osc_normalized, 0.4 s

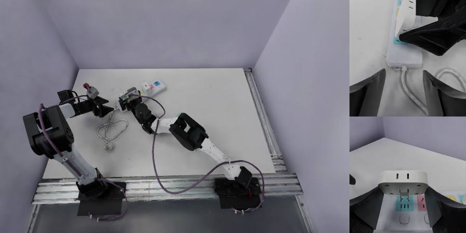R 470 235 88, 82 56 16, 57 -83 0, 65. L 415 321 83, 56 -78 -29, -81 -59 3, 61. Camera -123 -1 857, 51 -3 -86, -3 -100 2

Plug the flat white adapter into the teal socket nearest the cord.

[-0.004, 0.002, -0.006, 0.000, 0.000, 0.000, 0.45, 0.000, 0.000, 0.000, 0.000, 0.000, 0.000, -0.38]
